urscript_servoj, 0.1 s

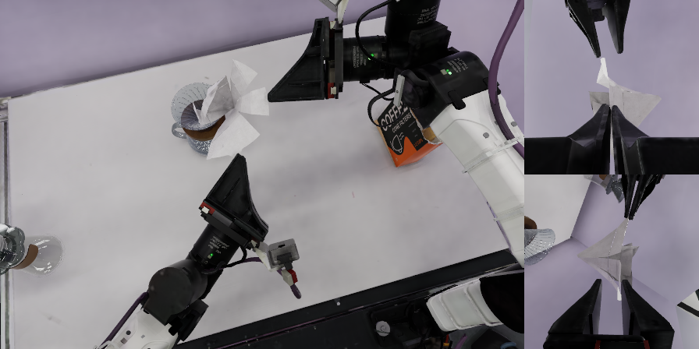R joints 7 100 97 -22 -64 36, 393 -91 363, 28 94 -17, -48 29 83, 23. L joints -51 88 39 67 0 100, 312 -17 321, 61 -73 30, 32 -12 -94, 0. Camera 138 -3 781, 31 -8 -95, -25 -97 0
servoj([0.1240, 1.7398, 1.6983, -0.3777, -1.1172, 0.6351]) # right
rq_move(189) # right
servoj([-0.8902, 1.5427, 0.6732, 1.1728, -0.0044, 1.7425]) # left
rq_move(254) # left

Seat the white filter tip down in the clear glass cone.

servoj([0.1240, 1.7430, 1.7286, -0.4166, -1.1488, 0.6562]) # right
rq_move(187) # right
rq_move(255) # left
